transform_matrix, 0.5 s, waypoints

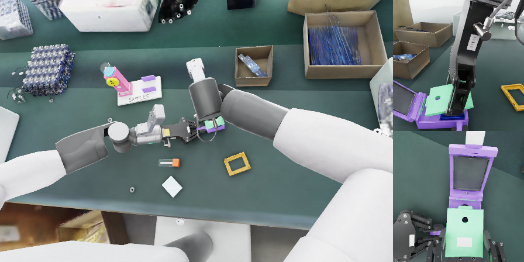R 439 -112 60, 23 7 -97, 30 -95 0, 59. L 415 -68 16, 25 -88 -41, -96 -27 0, 10. Camera 152 -204 737, 33 19 -92, 6 -98 -18
right matrix: 0.926 0.298 0.231 0.439 0.289 -0.955 0.071 -0.112 0.242 0.001 -0.970 0.060; gripper: 0.059
left matrix: 0.109 -0.963 0.245 0.415 -0.391 -0.268 -0.880 -0.068 0.914 0.000 -0.406 0.016; gripper: 0.010

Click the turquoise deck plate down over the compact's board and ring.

right matrix: 0.934 0.272 0.233 0.442 0.264 -0.962 0.066 -0.111 0.242 0.000 -0.970 0.058; gripper: 0.047
left matrix: 0.108 -0.964 0.244 0.415 -0.392 -0.266 -0.880 -0.068 0.914 0.000 -0.407 0.016; gripper: 0.000
